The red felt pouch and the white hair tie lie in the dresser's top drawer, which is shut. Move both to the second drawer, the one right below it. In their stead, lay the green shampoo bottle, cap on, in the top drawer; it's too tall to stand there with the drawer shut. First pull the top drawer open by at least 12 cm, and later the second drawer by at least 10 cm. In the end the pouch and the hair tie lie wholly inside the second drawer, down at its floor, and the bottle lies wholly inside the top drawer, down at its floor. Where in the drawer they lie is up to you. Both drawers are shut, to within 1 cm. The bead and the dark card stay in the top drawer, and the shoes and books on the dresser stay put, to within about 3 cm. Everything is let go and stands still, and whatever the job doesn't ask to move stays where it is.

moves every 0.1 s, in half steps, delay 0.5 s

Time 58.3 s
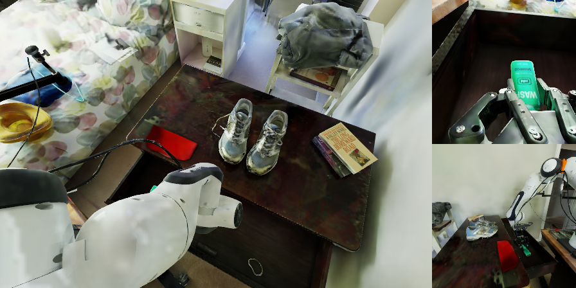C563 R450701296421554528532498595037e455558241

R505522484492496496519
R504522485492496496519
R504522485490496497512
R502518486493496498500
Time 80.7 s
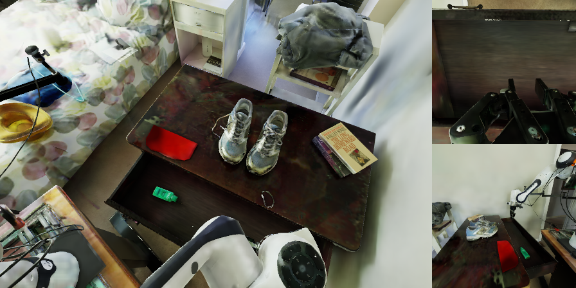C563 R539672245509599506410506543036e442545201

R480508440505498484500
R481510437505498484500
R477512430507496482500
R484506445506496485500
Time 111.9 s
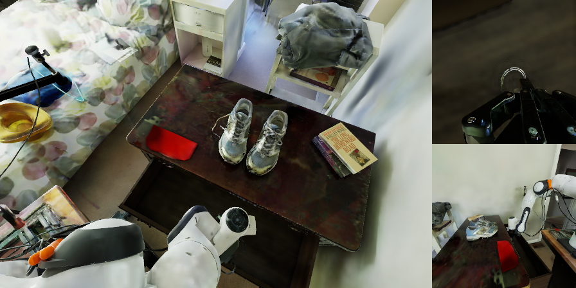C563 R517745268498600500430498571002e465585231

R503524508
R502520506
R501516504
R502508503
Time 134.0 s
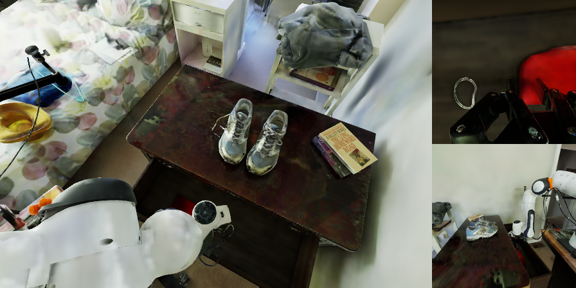C563 R495748273501600500414501552042e462581247

hold
hold
hold
R501458492
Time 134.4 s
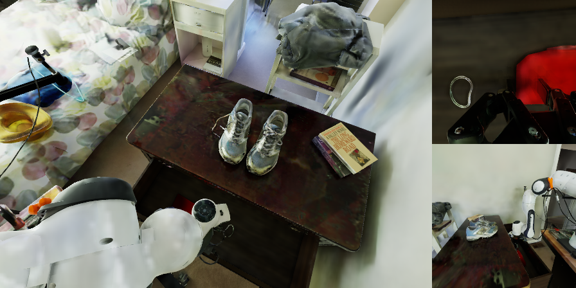C563 R494748274500600500413500550041e462581247

R504416485
R495374484
R480342483
R464326485
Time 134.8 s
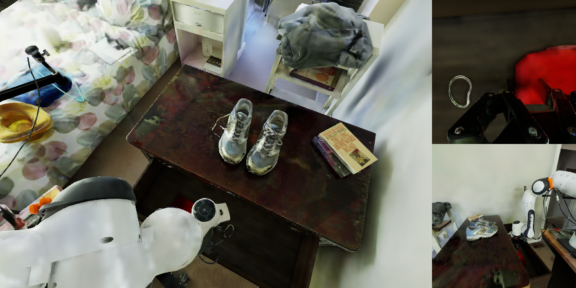C563 R494748275500600500413500550041e462580247

R459366486
R451366484
R440368477504494502500
R434358472510490500500
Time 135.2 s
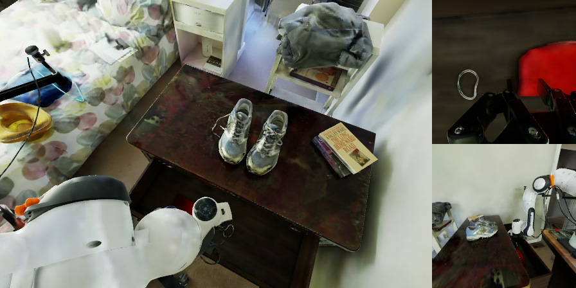C563 R497738275502600500414502551041e460573245

R424354452518484494494
R419352438524480489494
R432388446520484490494
R448424461514490492500
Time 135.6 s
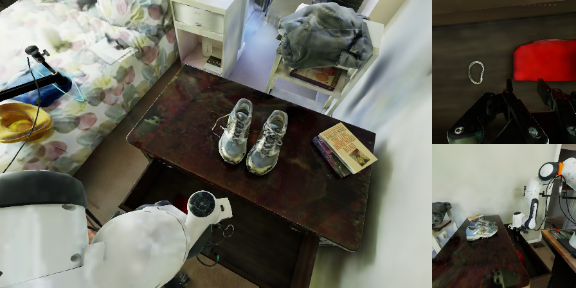C563 R494720275502600500414502551041e454556239

R465456484508492494500
R480472503506494495500
R488478507505494496500
R492480506505496496500
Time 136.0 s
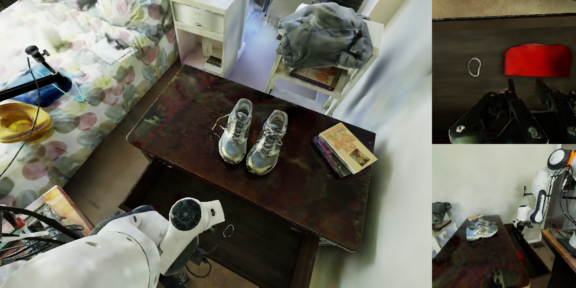C563 R487703269504600509411500545035e446543231

R494482502
R496486498
R499492496
R500496497
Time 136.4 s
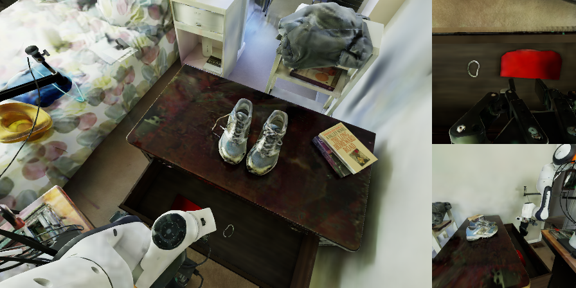C563 R483700267505599511410500544035e441538227

hold
hold
R501504502
R501504502
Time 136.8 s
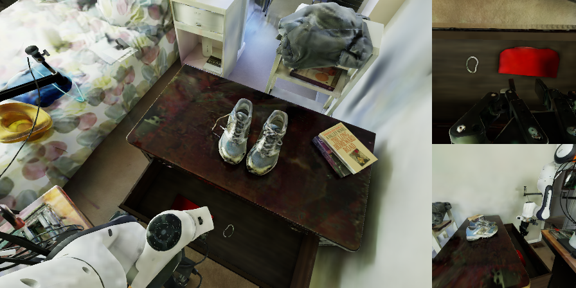C563 R482698267507599512409501542035e440537227

R501504502
R501504502
R501504502
R501504502
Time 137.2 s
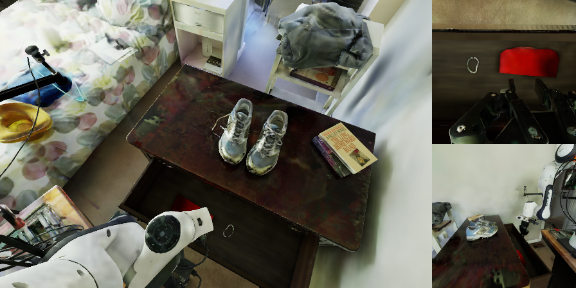C563 R482697267507599512410501543035e439536226

R501504502
R515512476506500501500
R528520451510500500500
R542528429514500502500
R538526441513500500500
R542530443516500501500
R545532446516500501500
R550532440517500500500
R541530452513500500500
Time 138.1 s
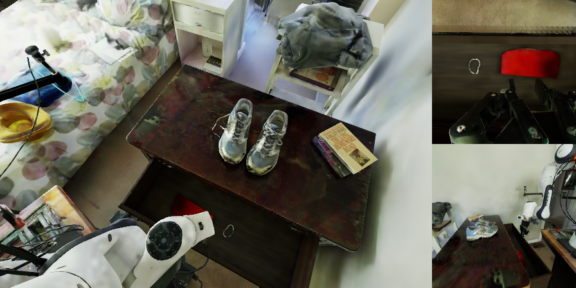C563 R484698261506599515410500543035e440538221

R540532447512500503500
R542534446514498505500
R549536438515498504500
R541530452512500503500
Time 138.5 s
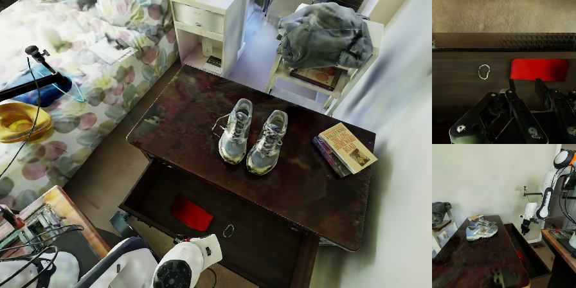C563 R490701251507597522410497543035e441543206

R537550460511500502500
R534568472511500502500
R536582475511498504500
R530598487508498504500
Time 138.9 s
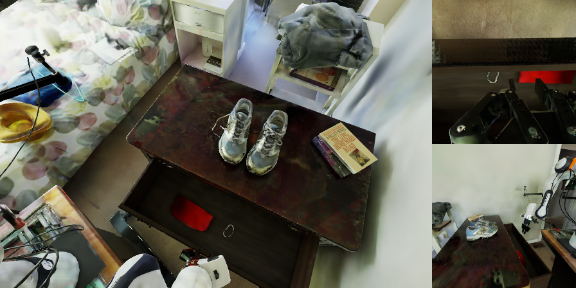C563 R495704241507596528410494543035e440550191

R525610496505500504500
R516618508
R514594512
R520572523
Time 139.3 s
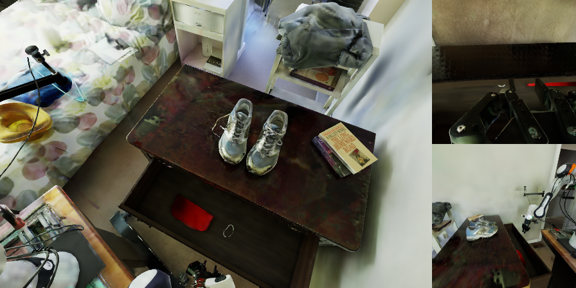C563 R500710235507594533410492543035e440559181

R526554528
R530536533
R531524544
R533516558
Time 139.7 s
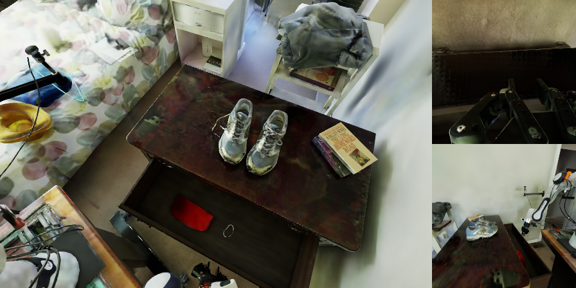C563 R501723235505593536411489543035e444570178

R536512568
R543512580506502495500
R545512591508502494500
R551512599512504493500
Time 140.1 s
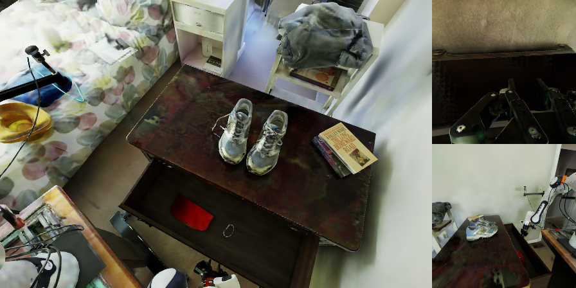C563 R503729236505594535410489542035e448576180

R553510605514504492500
R554510609514504492500
R554510609514504492500
R554510609515506494500
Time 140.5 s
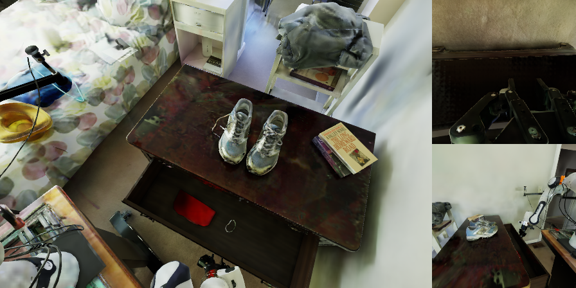C563 R506729242505594535410490541035e451577184

R554508609515506494500
R553508608515506494500
R555508606514506492500
R555508606514506492500
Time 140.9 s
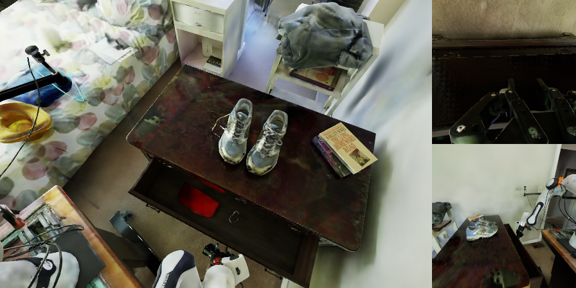C563 R511729253508592539409490541035e454581187

R555508606517506492500
R555506606517504492500
R555506606518506491500
R550506600514504492500
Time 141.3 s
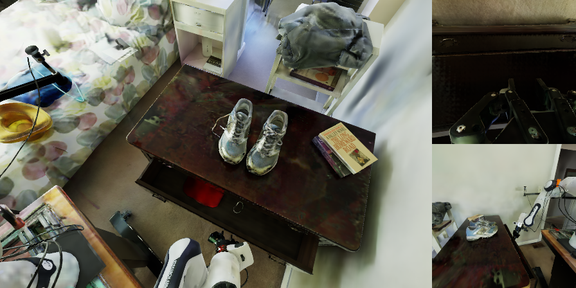C563 R516729264510589544410490541035e456586191

R547506592512504493500
R538506571508504494500
R533506565505502496500
R532506559
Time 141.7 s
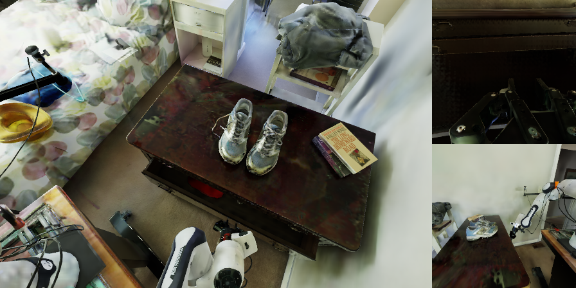C563 R522729275512586549410489542035e459591194

R529506556
R526506548
R525506544
R524506542
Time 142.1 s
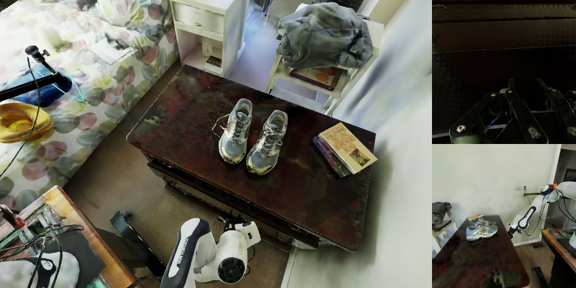C563 R526729284514584552410490542035e460596197

R523506540
R524506542
R522504543
R521504542
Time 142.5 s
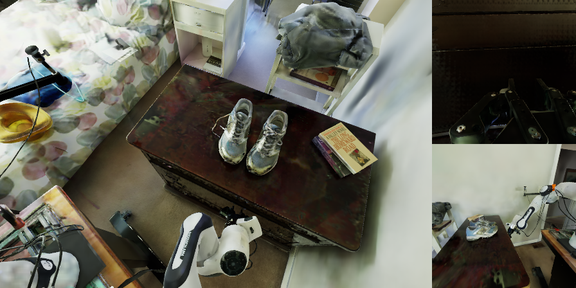C563 R527729287515584552409490541035e461597200

R519504538
R519504538
R519504538
R519504538
